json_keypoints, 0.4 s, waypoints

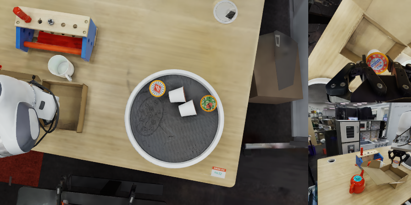R 505 140 148, -1 -1 -100, 83 56 -1, 47. Camera 485 -200 1039, 7 1 -100, 11 -99 -1
{"arm": {"points": [506.5, 140.8, 267.8, 477.2, 120.9, 148.3, 533.1, 158.7, 147.4]}}

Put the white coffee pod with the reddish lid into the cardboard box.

{"arm": {"points": [507.9, 142.2, 207.7, 489.4, 129.5, 87.8, 525.9, 154.1, 87.6]}}
